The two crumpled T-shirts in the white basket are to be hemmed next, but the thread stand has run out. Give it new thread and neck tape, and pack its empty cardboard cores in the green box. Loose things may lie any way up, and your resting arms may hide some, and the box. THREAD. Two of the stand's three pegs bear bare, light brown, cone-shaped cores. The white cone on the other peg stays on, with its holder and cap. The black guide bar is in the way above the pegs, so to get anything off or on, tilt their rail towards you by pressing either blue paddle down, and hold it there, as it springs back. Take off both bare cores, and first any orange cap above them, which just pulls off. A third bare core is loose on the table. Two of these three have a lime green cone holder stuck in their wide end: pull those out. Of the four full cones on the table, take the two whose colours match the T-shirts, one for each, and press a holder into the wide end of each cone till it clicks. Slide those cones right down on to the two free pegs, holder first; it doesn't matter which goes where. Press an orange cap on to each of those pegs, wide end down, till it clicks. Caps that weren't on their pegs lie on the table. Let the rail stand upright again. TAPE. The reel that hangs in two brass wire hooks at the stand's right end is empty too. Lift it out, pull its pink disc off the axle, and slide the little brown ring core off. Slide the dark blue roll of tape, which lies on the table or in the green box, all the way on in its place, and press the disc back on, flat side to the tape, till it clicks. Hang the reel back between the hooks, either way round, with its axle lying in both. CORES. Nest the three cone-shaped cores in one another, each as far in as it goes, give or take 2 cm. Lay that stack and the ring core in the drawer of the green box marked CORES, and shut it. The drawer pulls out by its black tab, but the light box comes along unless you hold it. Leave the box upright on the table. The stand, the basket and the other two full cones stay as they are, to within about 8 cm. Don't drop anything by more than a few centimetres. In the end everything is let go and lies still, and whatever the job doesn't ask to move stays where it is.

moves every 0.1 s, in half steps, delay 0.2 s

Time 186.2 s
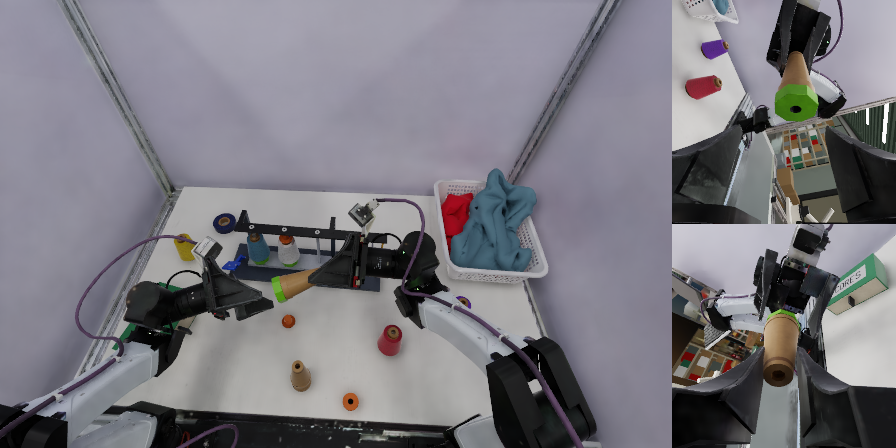C551 R490642334401491506496583556032 L470650327594485530495405470089

R500504500 L501490498
L499494502
hold
hold
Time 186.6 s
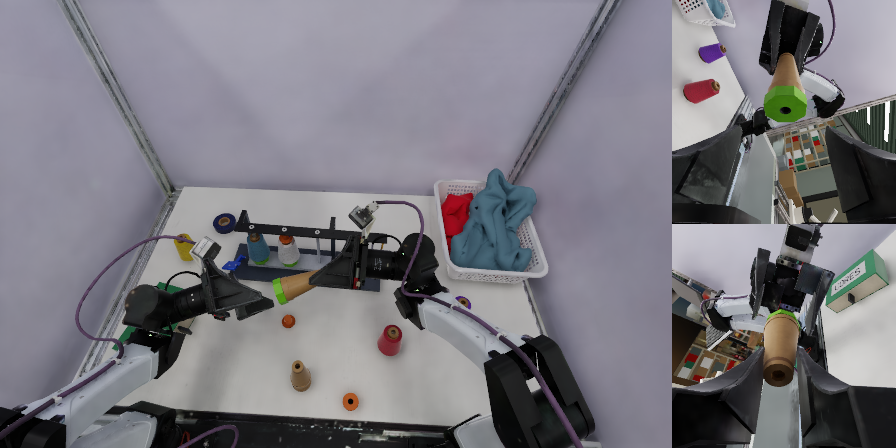C551 R490643334401491506496583555032 L470649326594483531494406467089

hold
hold
hold
hold
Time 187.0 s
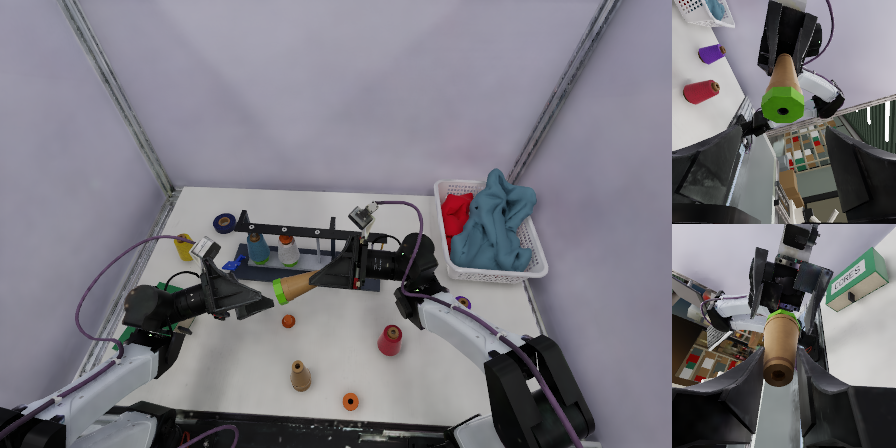C551 R490643334400492506497584554032 L470649326594483531494406467089

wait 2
L513498506498498499500
L521496508
L529496511499496497500
L525496516
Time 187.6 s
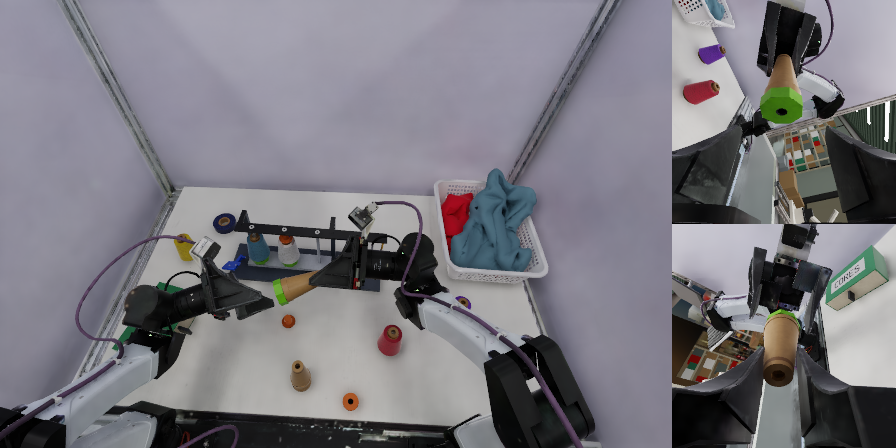C551 R490644334400493506497585553032 L471649326594483530493406467089

L522494521501492498500
L519492522504492498500
L521490520504494498500
L520492517504494498500
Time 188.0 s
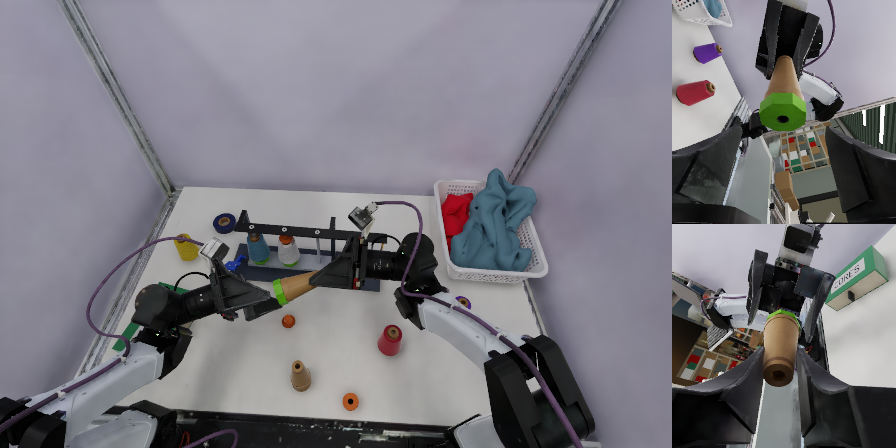C551 R490644334400493506497584553032 L475649326593482531492405470089

L516488515506494499500
L510486511508494498500
L505488510510496499500
L504490509509498501500
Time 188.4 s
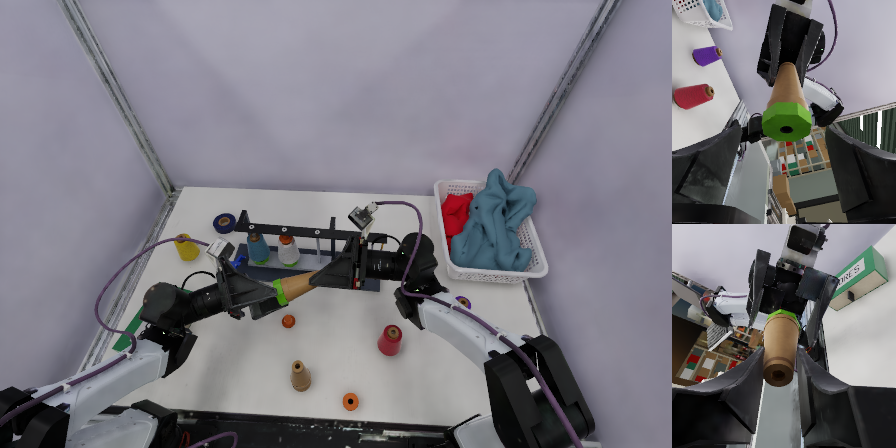C551 R490644334400493506497584554032 L477649328593482533492405471089

L503490507509498501500
L503488507509498501500
L502492504507498500500
L502496501
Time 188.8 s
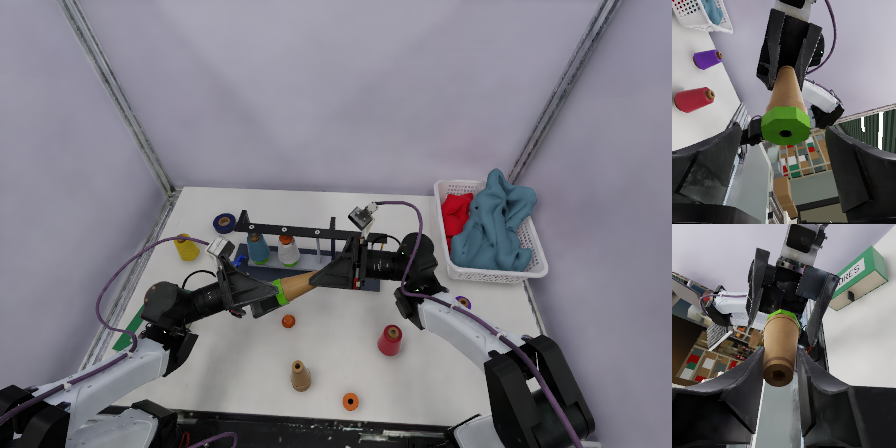C551 R490644334400493506497584554032 L477649329592481534492405469089

hold
hold
hold
hold
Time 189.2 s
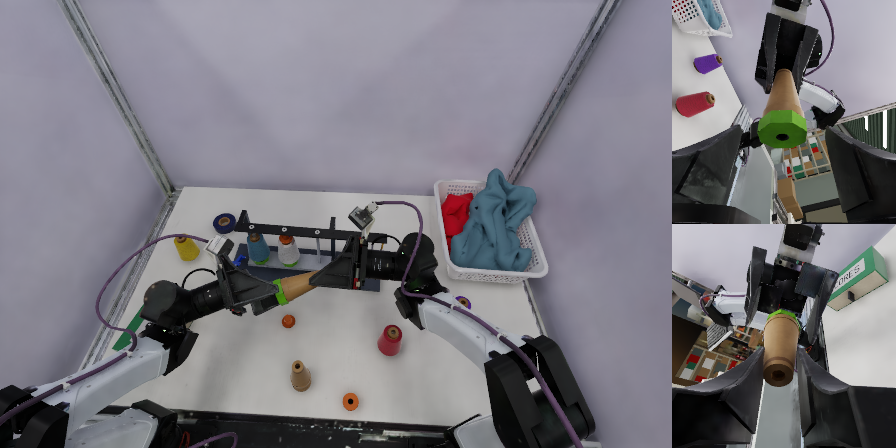C551 R490643334400492506497584554032 L478648329592481534492406467089

L500500500500502500460
L500500500500500500460
L500500500500500500460
L499498497500500500460
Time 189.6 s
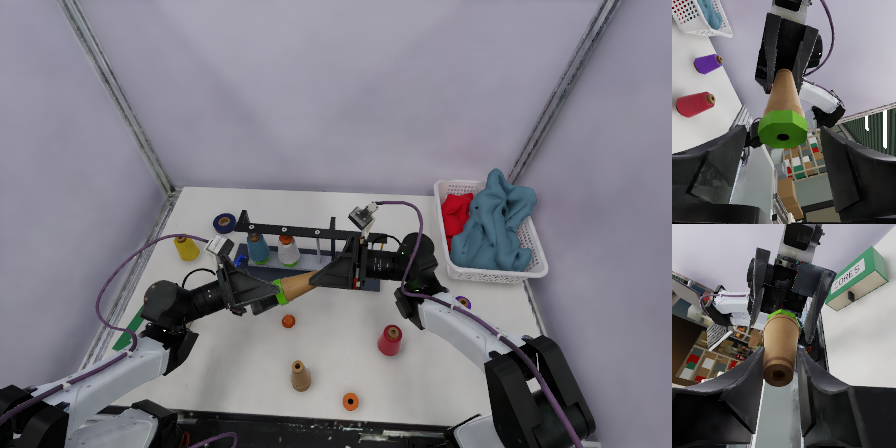C551 R490643334400492506497584554032 L478648329592481534492406468051

L499498497500500500460
L498498499500500500460
L499498497500500500460
hold
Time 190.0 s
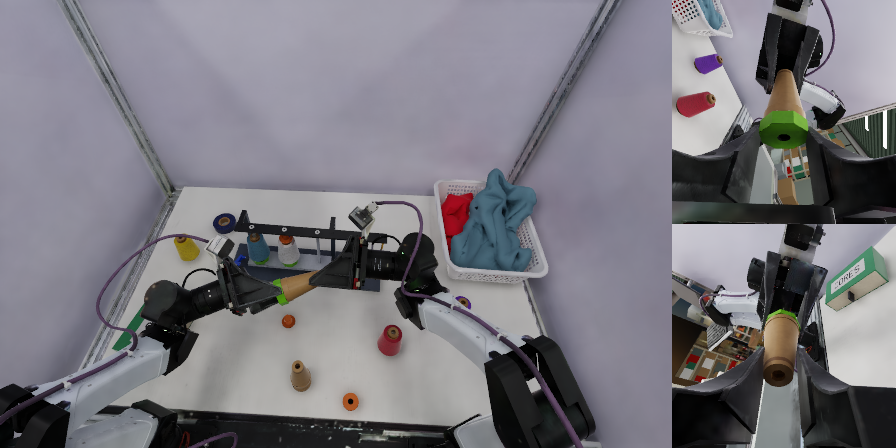C551 R490643334400492506497584554032 L478648329592481534492406468047

hold
L488502497
L475504494
L453510485
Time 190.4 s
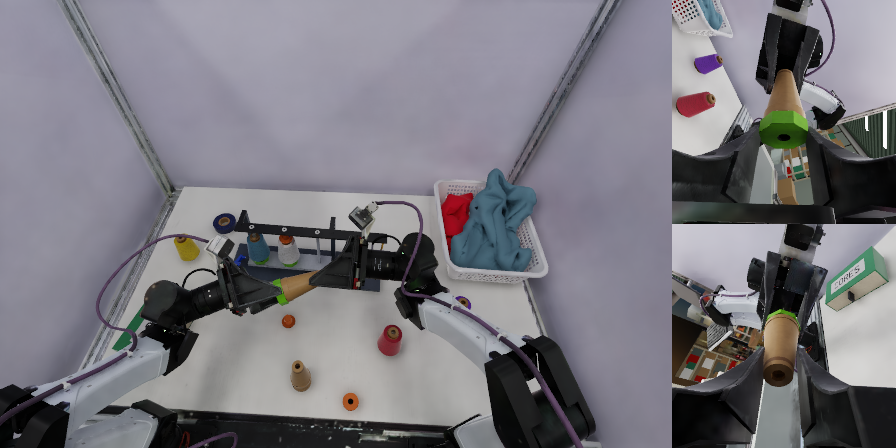C551 R490643334400492506497584554032 L478648329592481534492406468047

L435516476
L422530484498498506490
L424536497498498511490
L441544527497494517490
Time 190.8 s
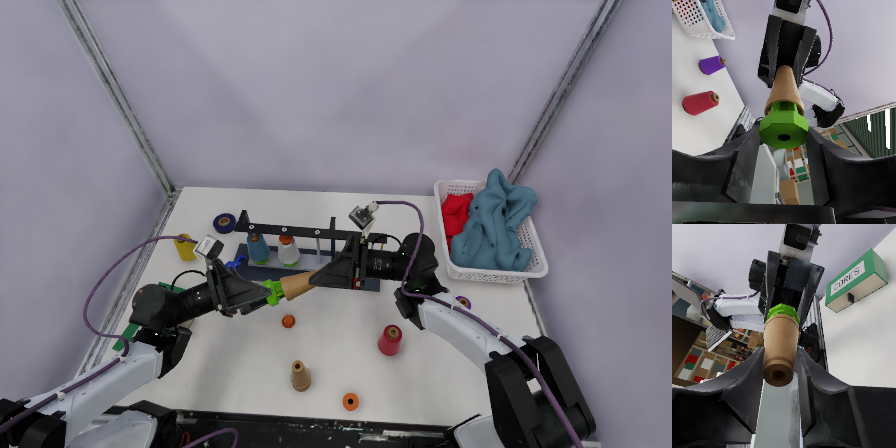C551 R490643334401492507497584555032 L470649328591481536494406465047

L460556545493494522490
L475562562493492526490
L483548553493494522490
R484524485498502496490 L475548555496492526490
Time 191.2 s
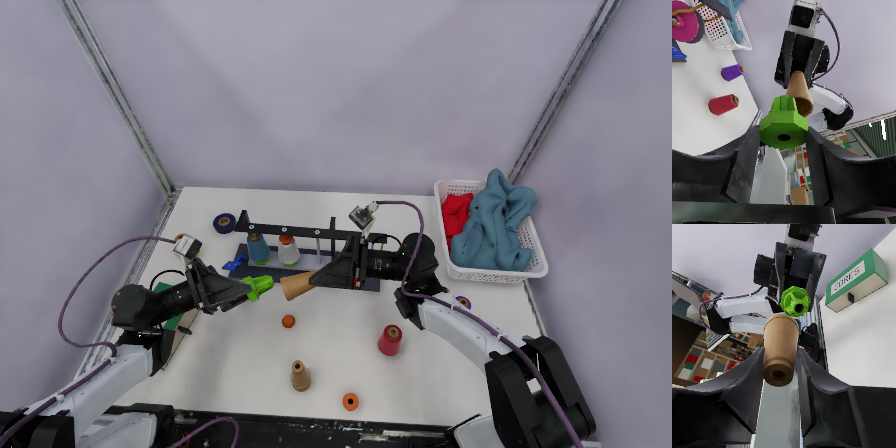C551 R490643334401492506496584555032 L462653334590488542503406465047

R466542471496504491490 L469556554495494527490
R453562459495508485490 L461564563494492532490
R455558462495508485490 L467560548493494526490
R456566468496512481490 L464568539492498528490
